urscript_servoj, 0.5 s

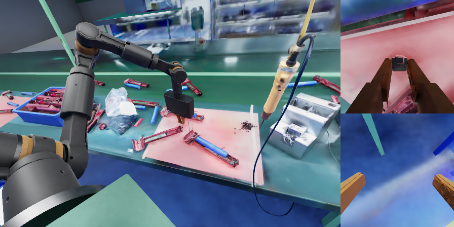R joints 116 -88 74 75 -9 -50 -157, 571 -438 -231, 66 -3 -75, -4 -100 1, 72. L joints -48 49 62 -98 -117 55 -38, 539 489 21, -1 1 -100, 9 -100 -1, 15. Base. Head 46 42. Camera 127 39 554, 49 62 -61, 70 -70 -15
servoj([2.0212, -1.5373, 1.2990, 1.3157, -0.1651, -0.8667, -2.7465]) # right
rq_move(0) # right
servoj([-0.8396, 0.8531, 1.0813, -1.7087, -2.0426, 0.9623, -0.6685]) # left
rq_move(201) # left
set_base([0.000, 0.000, 0.0000])
set_head([0.8077, 0.7320])

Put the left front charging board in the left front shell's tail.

servoj([-0.9745, 0.7741, 1.0314, -1.8864, -1.9836, 1.0680, -0.4215]) # left
rq_move(215) # left
set_base([0.000, 0.000, -0.0006])
